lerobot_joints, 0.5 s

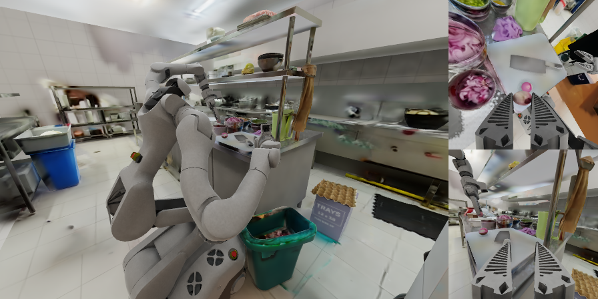R joints -91 -42 39 -147 53 -26 27, 454 -141 101, 72 68 -11, 69 -72 9, 65. L joints -115 51 155 -92 -103 73 -45, 453 264 151, 14 -42 -90, -47 -82 31, 49. Camera -283 -690 352, 60 72 -34, 77 -64 -1
{"right_j1.pos": -90.6, "right_j2.pos": -42.4, "right_j3.pos": 39.4, "right_j4.pos": -147.3, "right_j5.pos": 52.8, "right_j6.pos": -25.6, "right_j7.pos": 26.8, "right_grip.pos": 54, "left_j1.pos": -114.9, "left_j2.pos": 51.5, "left_j3.pos": 155.2, "left_j4.pos": -91.8, "left_j5.pos": -102.5, "left_j6.pos": 73.2, "left_j7.pos": -45.2, "left_grip.pos": 41}

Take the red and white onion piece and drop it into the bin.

{"right_j1.pos": -81.7, "right_j2.pos": -47.0, "right_j3.pos": 25.7, "right_j4.pos": -145.8, "right_j5.pos": 46.1, "right_j6.pos": -17.0, "right_j7.pos": 27.6, "right_grip.pos": 55, "left_j1.pos": -111.6, "left_j2.pos": 44.5, "left_j3.pos": 154.8, "left_j4.pos": -91.4, "left_j5.pos": -115.6, "left_j6.pos": 67.9, "left_j7.pos": -42.4, "left_grip.pos": 31}
